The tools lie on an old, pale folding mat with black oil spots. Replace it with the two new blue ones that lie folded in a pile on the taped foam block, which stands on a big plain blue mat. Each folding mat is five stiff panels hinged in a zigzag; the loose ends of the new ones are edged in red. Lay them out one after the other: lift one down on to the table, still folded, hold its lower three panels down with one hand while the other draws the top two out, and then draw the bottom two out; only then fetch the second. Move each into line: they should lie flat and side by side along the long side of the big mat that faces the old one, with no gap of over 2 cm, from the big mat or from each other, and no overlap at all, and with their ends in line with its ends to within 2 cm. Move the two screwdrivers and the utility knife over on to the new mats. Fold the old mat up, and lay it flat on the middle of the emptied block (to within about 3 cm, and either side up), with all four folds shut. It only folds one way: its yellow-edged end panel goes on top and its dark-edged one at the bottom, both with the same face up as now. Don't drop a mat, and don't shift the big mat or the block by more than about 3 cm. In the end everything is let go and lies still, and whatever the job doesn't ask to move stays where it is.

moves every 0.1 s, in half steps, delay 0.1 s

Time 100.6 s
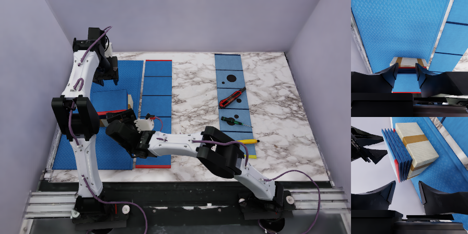C560 R438687355462545581520589460069 L429686399495594535599501511049

R491502535500504500500 L510502511515506501500
R492502532 L510490499513506500500
R494500525 L511472490511506500500
R498502513 L512450487511506500500
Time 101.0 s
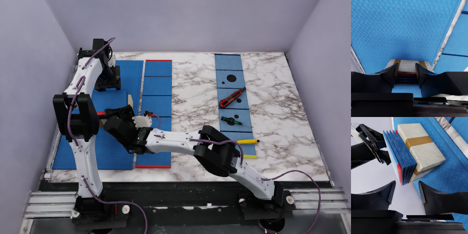C560 R436687359463545582518590459069 L428695398496595532599501510049

R498500507 L512442479508506499500
R496498506 L513444470504506501500
R495498504 L513450464500506500500
R495498504 L513458470
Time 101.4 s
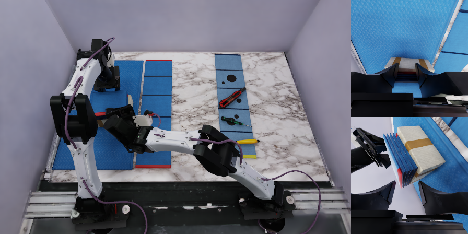C560 R437688360464545582519589459069 L429692395496594534599501510049

R497498503 L512460468
R498500501 L513464464496506499500
L513464459496506499500
R501498496 L514464461496506499500
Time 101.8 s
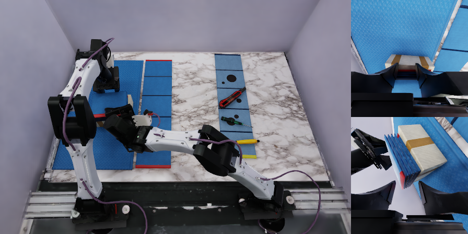C560 R436687360463545581518589459069 L429692393496594533599501510049

R502496493 L513466459494506500500
R501496491 L515464459494506500500
R500496489 L514464461494506500500
R500494489 L513466466496506499500
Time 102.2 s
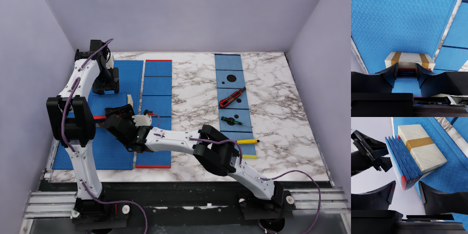C560 R436687360463545581518589459069 L429691391496595531599501510049

R501494491 L513466470497506499500
R501494491 L514468474
R501494491 L513470476
R500494489 L513470478
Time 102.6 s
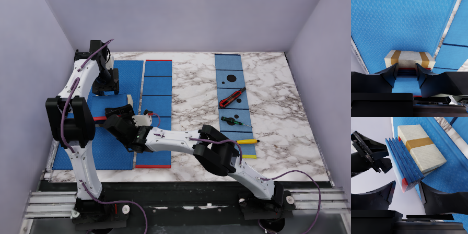C560 R436688360463545581519589459069 L429690390496595530599501510049

R501494491 L512472481
R502494495 L510478486
R502494495 L504492492
R503494497 L499506498
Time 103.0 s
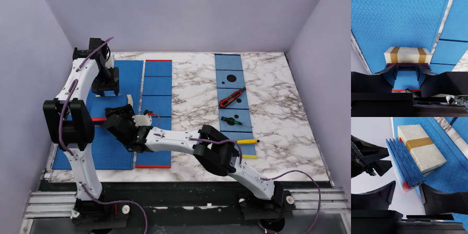C560 R436688360463545581519589459069 L431686387497595531600500508049

R503494497 L498512501
R503494497 L496512501
R504490499 L496510501
R502488499 L496510501
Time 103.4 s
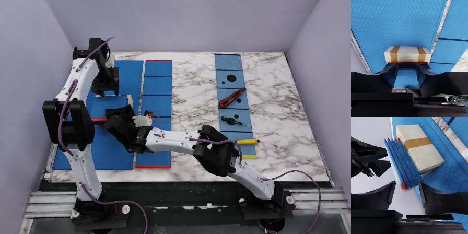C560 R436689360464546581520589459069 L431685387497595531600500507049

R503486501 L496510501
R501482504 L496510501
R501484502 L496510501
R499484503 L498510501
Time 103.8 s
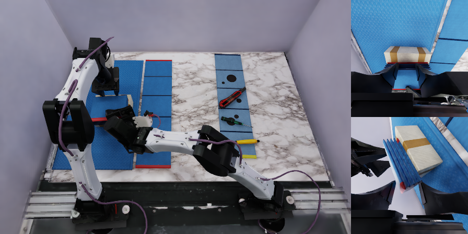C560 R437689360464546581520589459069 L431685387497595531600500507049

R499488503 L498508501
R499494503 L498508501
R498498501 L499508503
L499508503
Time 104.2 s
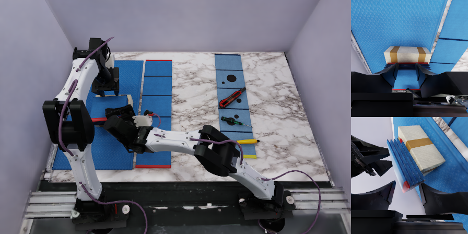C560 R437687360464545582519589459069 L431685387497595531600500507049

L499506503
L499504503
hold
hold
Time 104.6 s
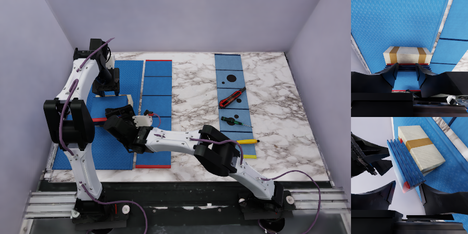C560 R437687360464545582519589459069 L431687387497595530600500507049

L500496500
hold
L500496500
hold
L500496500
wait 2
R498498501500500500460
R500500500500500500460
R499498503500500500460
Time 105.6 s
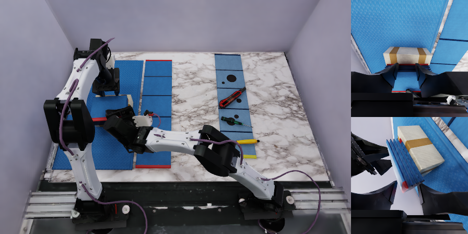C560 R437688359464546581520589459051 L431687387497595530600500507049

R498496505501500502460
R498496505501500502460
R497496503501500502460
R496496501
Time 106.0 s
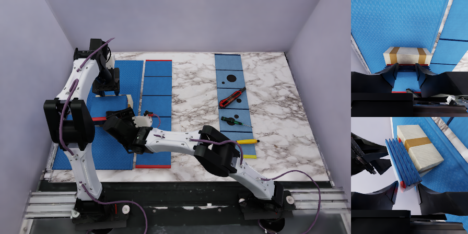C560 R437688359464546581520589459051 L431687387497595530600500507049

R496496501
R496496501
R496498501
hold
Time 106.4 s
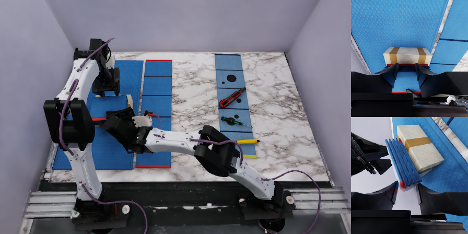C560 R437687359464546581520589459051 L431687387497595530600501507049

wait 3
R498488501503500503490 L498474518504500501500
R498476501504500505490 L496452537509500501500
R498468501506500504490 L496434554513500502500
R505448502508500506490 L500426566523504500500
R512428504513500508490 L502434561525508499500
R538420510513502508490 L511446543527520497495
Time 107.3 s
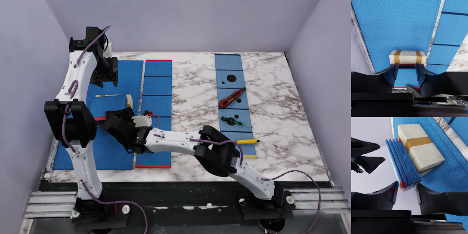C560 R436687359464546581521589459050 L431676393497593538600500507049

R564410513512502511490 L518450538528528496495
R590416519510504511490 L523464528527536492491
R599420528509506514490 L526460520529540492494
R598434531507506514490 L526452518533540490500
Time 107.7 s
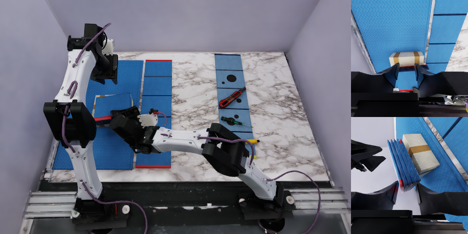C560 R445683359464544582523590462049 L433674394504591541600497497042

R595450528505504513490 L524446521535540492495
R591466518503502509490 L523448522535540492495
R592470514501500510490 L523454522535540492500
R567468508501498510490 L517462524530530494500
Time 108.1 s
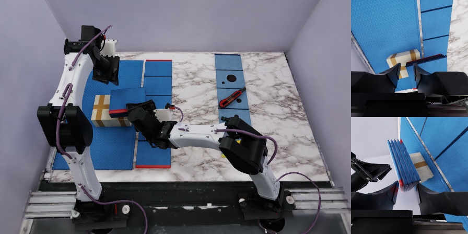C560 R460680364467544584521590461049 L437671392515588544598493480036

R567464510502498512490 L519462523530530494495
R570464513504498511490 L519460523531532491495
R586472510503498509490 L523462517531536491500
R569474509503500508490 L517460519529530492500
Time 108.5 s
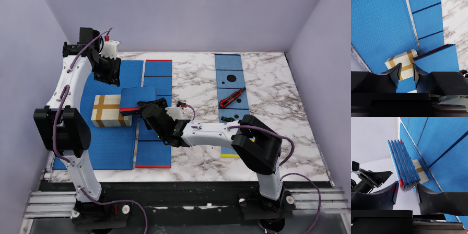C560 R472680366468545583520589460048 L440671390526585545593490465031

R570472511503500509490 L520456520531530493494
R571472509503498509490 L522458520531532491494
R587480505501498508490 L524460513531536491500
R571480509503498508490 L519460517527530492500
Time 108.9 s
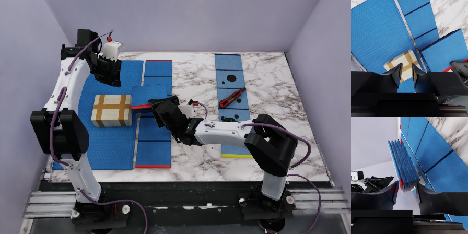C560 R482679368469545583520589459048 L442669389533582546589489455025

R570476511503500509490 L519460517529532492495
R568478507503496509490 L522460513529534492495
R584486504501496508490 L525460510530536489500
R569484503502496506490 L521462512526530491500
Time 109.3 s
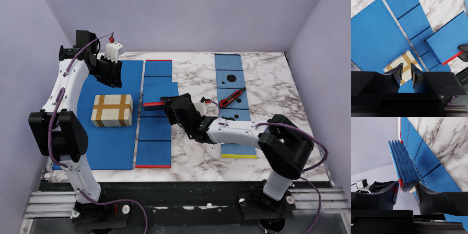C560 R493679370470546583519588457048 L444668388542579544582488444021

R570488505503498508490 L523460511528532490494
R566494500505496507490 L524460508528534490494
R575506497502494506490 L527460505530538489500
R583518496502496506490 L528460501529540487495
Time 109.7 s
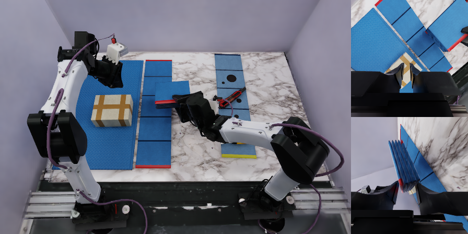C560 R507680372472548583519588456048 L447667387552575542572488432015

R582522496505496507490 L528462496528542488495
R571526490505496509490 L530464494528542488500
R560536485505494509490 L533466490525544487500
R552540484507494508490 L534464488527546486500
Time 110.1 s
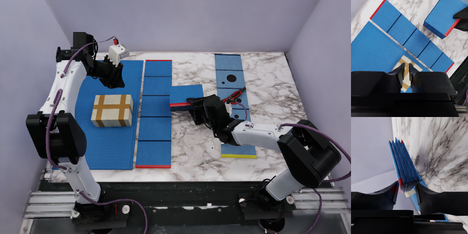C560 R519687373474550582518586453048 L450665385560570538561491421010

R540530486508494510490 L530464489525542487500
R529534487507494508490 L531462491526544484490
R522538490505494507490 L531460493526544484490
R514536491502494506490 L527462499524536485495
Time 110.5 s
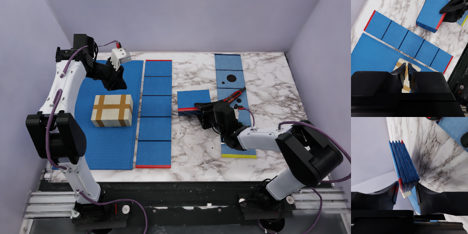C560 R527693371474550583517587453048 L453664382569566530546493411003

R509546490497494503490 L522472507519526489500
R503546490494494502490 L514488510511516490500
R501536491494494502490 L510490516510510492500
R501536491492496501490 L509492518510508492500
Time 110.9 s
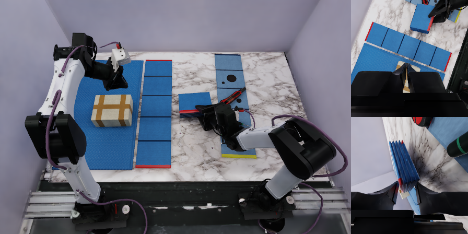C560 R528698371473551581518586452047 L455660380574563526536497407000

R502532493492496501490 L507492521508506493500
R500528494494498502490 L507494519508504493500
R499526496492498501490 L503494514504502494500
R499524498487498498490 L501496508
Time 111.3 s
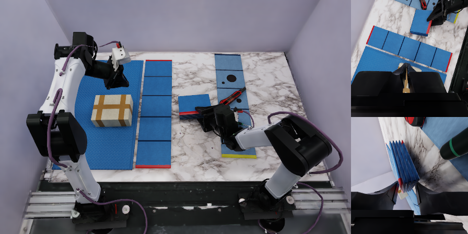C560 R528701372473553581518585450047 L456660381576560525533498406000

R499522498482498496514 L500496506
R500520500476498494507 L499498504
R501524497472498493524
R506530492467498491515
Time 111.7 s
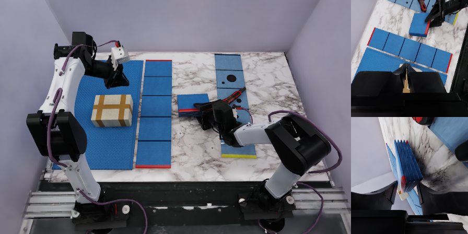C560 R526699375473555579519584449057 L456660382577559526533498406000

R507540485462498490517
R510546481460498489506
R511546477465498491500
R513548472470498494500
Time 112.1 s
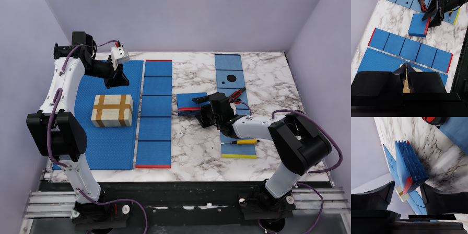C560 R525698377475562575522579442075 L456659382577558526533499406000

R514550467475498494500
R514550467477500495500
R511544473482500496500
R511540477482500498500
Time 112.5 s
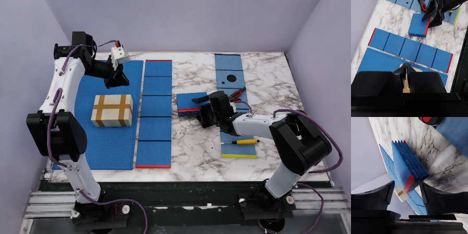C560 R526699376476566571524575439075 L456659382577558526533499406000

R510536480484500497500
R508532482489500498500
R506524487493500498500
R504518488
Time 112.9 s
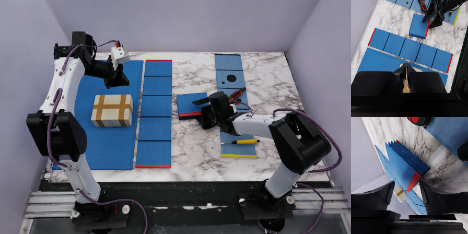C560 R526701375476569568523572435075 L456659382577558526533499406000

R505518490
R505514490
R506512492
R502506495
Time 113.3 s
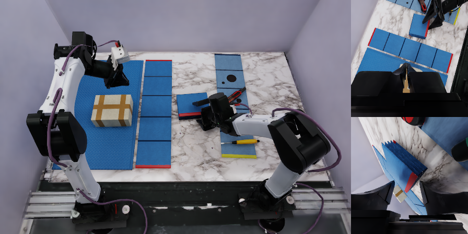C560 R527703374476570567524571434075 L456659382577558526533499406000

hold
hold
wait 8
R506488487 L524518506486494496500
R511478471 L545536512472490493500
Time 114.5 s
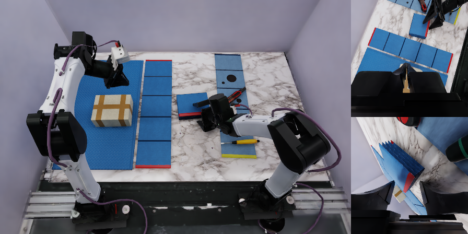C560 R527704373476571566524571433075 L456660382577559526533498406000

R518470462500496500500 L564554520460484489500
R525462457500490500500 L578568523453482487500
R530458470503480501495 L584570521450480486500
R534464475502468499495 L580562522450478486500
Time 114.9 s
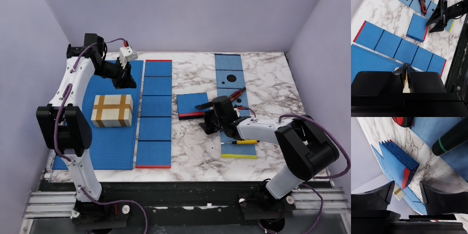C560 R529701369475571566524571434075 L464667384578560520539479410000

R540474481502456499490 L577554526452478485500
R540478481501444497493 L577552526452478485500
R536478481504436499490 L580554522452478483500
R531474479504430501494 L583554519451478481500
